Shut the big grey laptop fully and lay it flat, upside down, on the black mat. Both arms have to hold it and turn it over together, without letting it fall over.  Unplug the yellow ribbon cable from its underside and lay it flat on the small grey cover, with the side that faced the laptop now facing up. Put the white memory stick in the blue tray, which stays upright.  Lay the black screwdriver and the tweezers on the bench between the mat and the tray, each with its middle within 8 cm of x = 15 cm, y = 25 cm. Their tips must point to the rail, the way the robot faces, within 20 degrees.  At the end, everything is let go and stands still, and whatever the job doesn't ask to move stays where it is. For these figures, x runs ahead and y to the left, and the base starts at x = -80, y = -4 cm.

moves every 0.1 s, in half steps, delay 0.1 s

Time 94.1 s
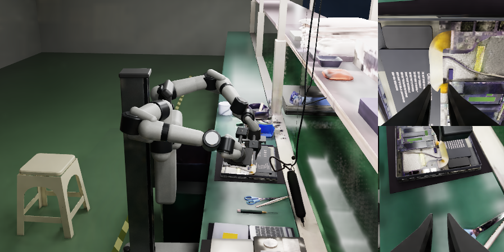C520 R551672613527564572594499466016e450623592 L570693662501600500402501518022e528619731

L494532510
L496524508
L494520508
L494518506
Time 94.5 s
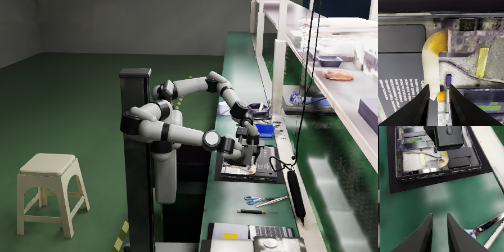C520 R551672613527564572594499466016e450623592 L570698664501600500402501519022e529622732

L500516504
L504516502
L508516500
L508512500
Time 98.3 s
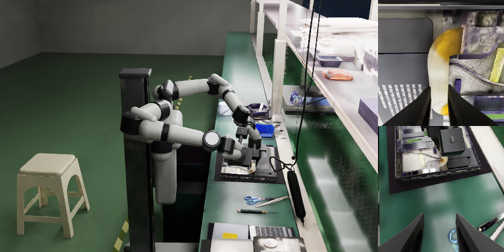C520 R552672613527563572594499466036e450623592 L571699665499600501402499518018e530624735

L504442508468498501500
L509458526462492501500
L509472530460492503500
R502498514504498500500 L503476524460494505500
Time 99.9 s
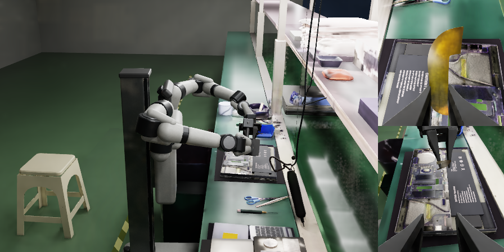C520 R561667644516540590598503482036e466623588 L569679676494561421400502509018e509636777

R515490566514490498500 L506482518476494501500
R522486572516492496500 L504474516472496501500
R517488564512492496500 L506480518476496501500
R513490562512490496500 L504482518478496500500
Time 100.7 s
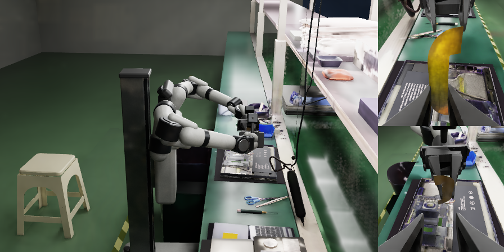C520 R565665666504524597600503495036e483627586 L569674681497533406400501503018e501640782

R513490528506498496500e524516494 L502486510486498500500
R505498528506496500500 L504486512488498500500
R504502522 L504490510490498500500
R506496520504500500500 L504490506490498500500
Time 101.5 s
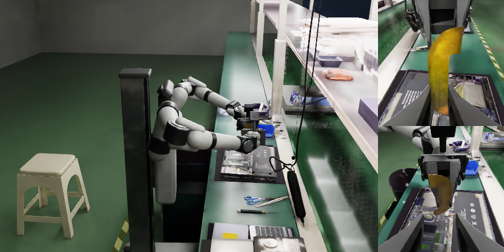C520 R567664673501518598600501499036e489630586 L569671683498519402400500502018e499641784

R508494510 L502496504
R506494506 L504494504
R506494502 L504496504
R506494502 L504496504
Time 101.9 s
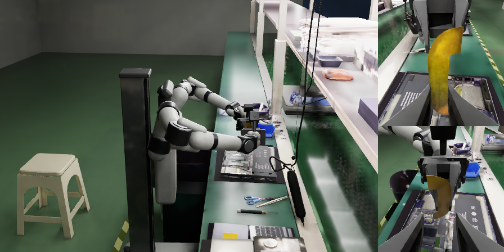C520 R567664674501517598600501499036e490630586 L569671683498518402400500503018e499641784

R506494502 L504496502
R506494502 L504496502
R504496502 L502496502
hold
hold
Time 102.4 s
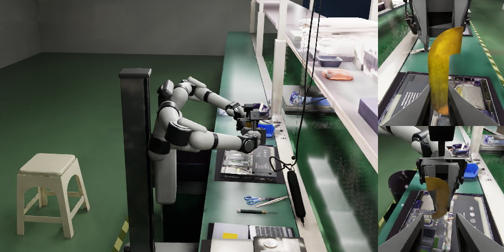C520 R568663674502517598600501498036e490631586 L569671683498518402400500502018e499641784

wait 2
R502502516502500500500
R503506532504500500500
R499506528
R498508522
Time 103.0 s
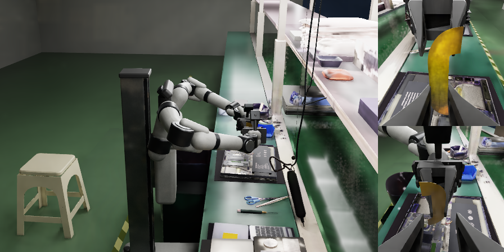C520 R569663678503515599600501497036e492632586 L569671683498518402400500502018e499641784

R498508520502500502500
R496508524
R496506520
R494506516
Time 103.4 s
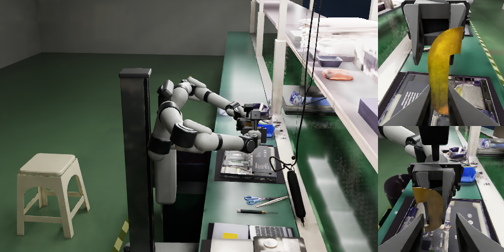C520 R571664681503514599600501496036e495633587 L569671683498518402400500502018e499641784

R494506516
R494506518
R492506520
R492508516
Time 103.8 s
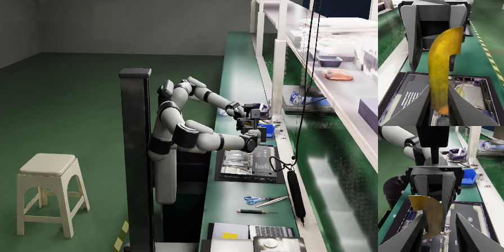C520 R571663684504513599600501496036e496633587 L569671683498518402400500502018e499641784

R492508508
R492508504
R494508502
R494508502
R494508502
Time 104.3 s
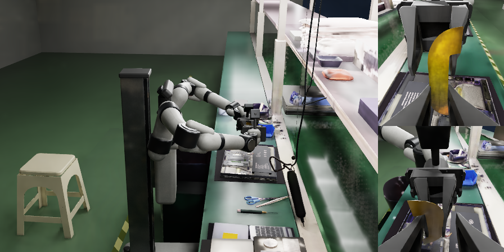C520 R571663685503513599600501496036e497633587 L569671683498518402400500502018e499641784

R494506502
R496504502
hold
R498502500500500500477
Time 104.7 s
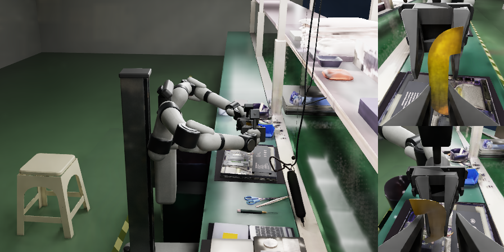C520 R570664685503514599600501497036e497633587 L569671683498518402400500502018e499641784

R498502502500500500477
R500502502500500500489
R504500500500500500495
R502500500500500500495
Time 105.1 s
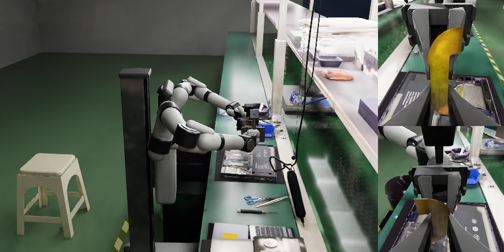C520 R569664685502514599600501497018e497633587 L570671684498518402400500502018e499641784

R500500502500500500495
R500500502500500500505
hold
L500500498500500500514
L500500498500500500512
L500500500500500500507
hold
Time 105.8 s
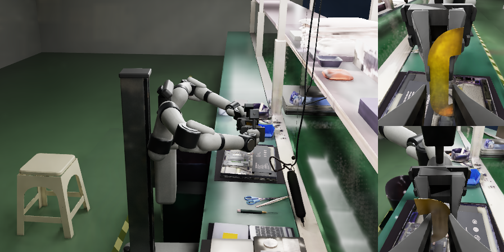C520 R569664686502514599600501498018e497633587 L569671684498518402400500502029e499641784

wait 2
R500498478 L500498520
R499494458 L501494540
R491500438492498498500 L505494564504496504500
R487506428484498496500 L510498578508490506500
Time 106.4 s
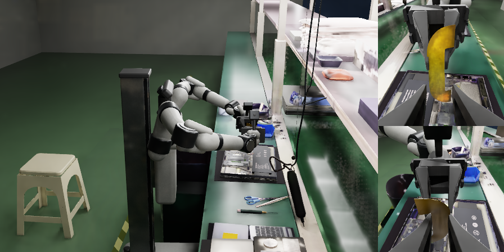C520 R568665680501515599600502498018e493632587 L569669689497518402400499503029e495638784

R486506424478498496500 L510498582510488506500
R484508424476498496500 L508498580514488508500
R480510424476498496500 L508502580518486512500
R480512422476498496500 L508502580518484512500
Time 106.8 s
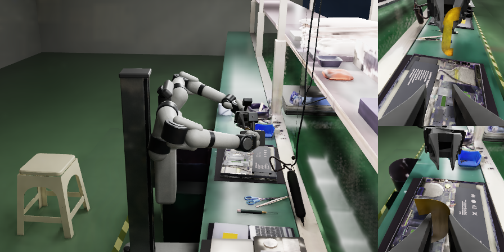C520 R565667666500531595600499500018e485628586 L570670705503527404400493495029e487633785

R487506446484498496500 L507500554512488506500
R487506448484498496500 L507500554512488506500
R479510438478496498500 L505502568514488510500
R478510422474498497500 L508500582518484512500
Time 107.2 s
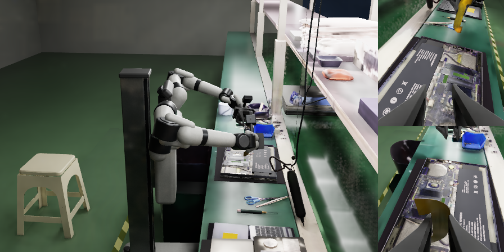C520 R562669655499543590600497502018e478626586 L570671716509536407402487486029e481628784

R489504444484500496500 L507498558512488508500
R485504448484498498500 L505498552512490506500
R479510436478494498500 L503502566516488510500
R480508422476496496500 L506502580518486512500
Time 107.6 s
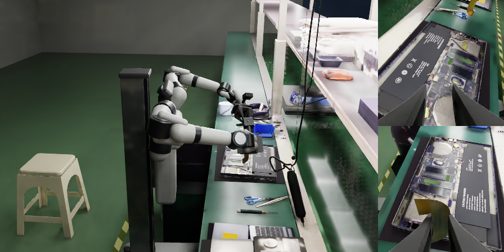C520 R559672644498556583600496505018e472624586 L571671728513546412405482476029e477626783

R487504446484500496500 L505500558512488506500
R485500450484498496500 L505502554512490506500
R481504438480494496500 L503504566516488512500
R478506424476496494500 L508502580518484512500
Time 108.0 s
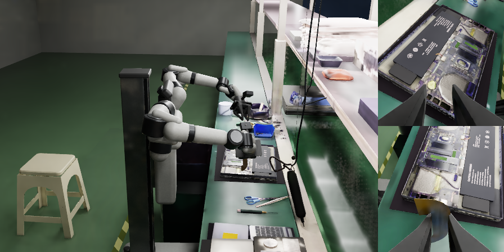C520 R556674632498566575600496507018e468623587 L572672741517555418408479467029e475624782

R487500448484498496500 L503500552512490506500
R485500452484498496500 L503502550512490508500
R481506438478496496500 L503504564514488512500
R478506422474496497500 L508502580518484512500
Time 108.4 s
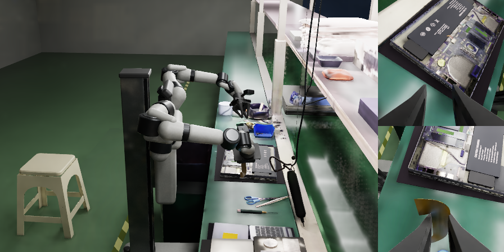C520 R553677621498576565599495509018e464622588 L573672753520564426413477457029e475623782

R487500448484498496500 L503504550512490508500
R485500452484498496500 L503504548510490508500
R481506438478494496500 L503508562514488512500
R476506422474496497500 L508506578518484512500
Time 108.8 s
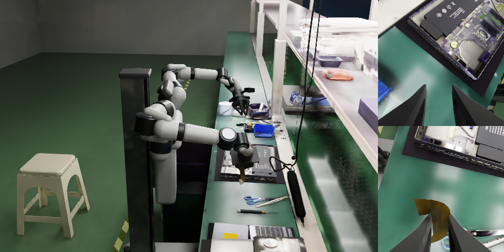C520 R550678612499583556599494511018e462622588 L574672763521571433418477449029e475623782

R485500450484498498500 L503508544510490508500
R485500454484498498500 L503512544508490510500
R481504438478496496500 L503514562514488514500
R476506422474496497500 L506512576516484514500
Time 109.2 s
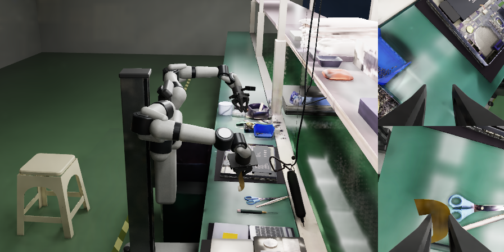C520 R547681599500591542599494514018e459622589 L575673777522580444425477438029e478624783

R483500450484498498500 L503510542508492508500
R485502454484498498500 L505512542508492510500
R481506438478496496500 L505512560514488514500
R476506422474498497500e486486508 L507512574516484514500
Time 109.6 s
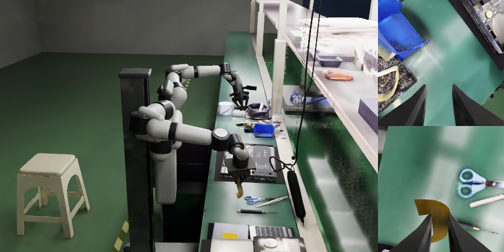C520 R544683588500596529598495518018e457621590 L576674788520586454432479430029e482626784

R476508422474500497500e488484508 L505514570516484514500
R471524429476498500500 L505518570516484514500
R469530431478498502500 L505516568516484514500
R477514432476496496500 L505516568516484514500e536540513
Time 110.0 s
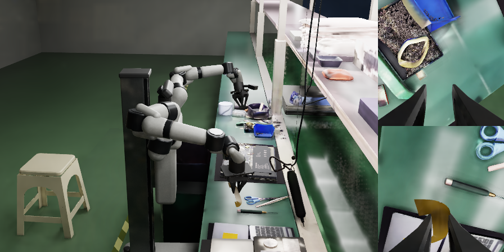C520 R541685573503599511598495521018e455619591 L577676804516593468442483420029e488630785

R475512424474498497500 L507516568514484514500e540544511
R475514428476498498500 L499534568514484520500
R474514427476498498500 L501536566512484518500
R474514427476498499500 L519500554514490510500
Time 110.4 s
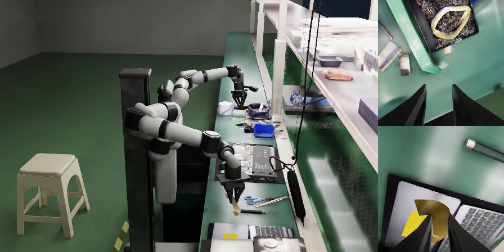C520 R537687558506599492597496524018e453619592 L576683819506598480455485412029e497633784

R475514432478500498500 L523476556518490504500
R481510458486500500500 L517486530510494502500
R483508466488500500500 L512512512504498502500
R485508462488498498500 L504530514504496506500
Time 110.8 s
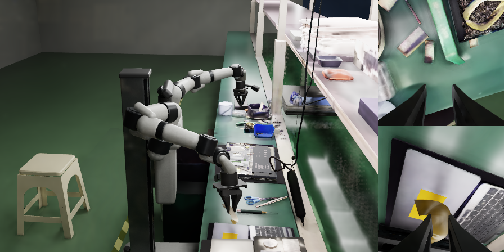C520 R535689548508598479597497525018e452619592 L579680827506599488460491409029e506632778

R481508462488500500500 L500532520506496506500e526506483
R483506468490502500500 L500532518504496504500e524504484
R488506476492500500500 L502522510504498502500
R488506478 L506508506
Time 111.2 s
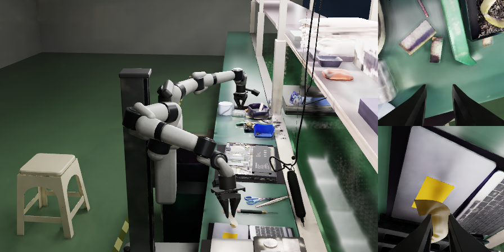C520 R533690543509596472596499526018e452619592 L579686831502600492463493407029e510633776

R488504480496502500500 L502512506
R490502482494500500500 L500516504e512500490
R490504484 L500520502e512500490
R490504484496500500500 L502516500
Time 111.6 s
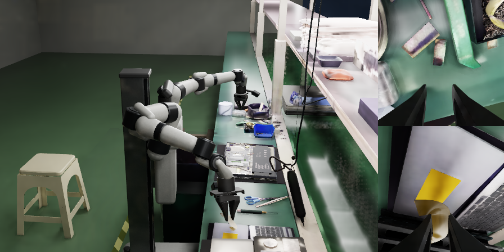C520 R532690540510595469596499527018e452619592 L578690832502600492463493407029e511634775

R490504486 L504504500
R492504494
R492502496
R492502496
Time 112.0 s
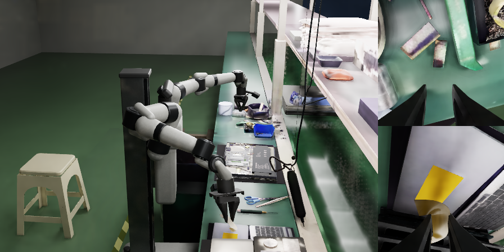C520 R532691538510594468596499527018e452619592 L579690831503600492463494407029e512634775

R492502496
R492502496
R494500496
R496500498
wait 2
